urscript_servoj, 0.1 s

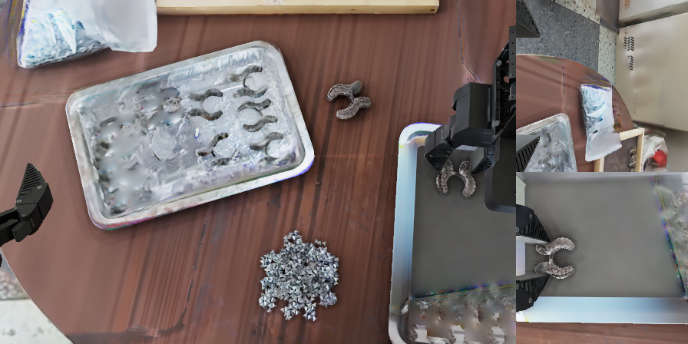R joints -52 -72 68 -94 26 -42 72, 377 -348 17, 0 0 -100, 38 93 0, 39. L joints 3 8 6 -145 1 82 -16, 481 219 129, 79 -16 -59, -17 -98 3, 108. Camera 136 -10 945, 30 -8 -95, -26 -96 0
servoj([-0.9039, -1.2500, 1.1886, -1.6376, 0.4523, -0.7334, 1.2533]) # right
rq_move(164) # right
servoj([0.0452, 0.1373, 0.0981, -2.5257, 0.0200, 1.4290, -0.2829]) # left
rq_move(0) # left

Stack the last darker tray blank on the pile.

servoj([-0.9237, -1.2744, 1.1732, -1.6749, 0.3907, -0.7029, 1.3074]) # right
rq_move(255) # right
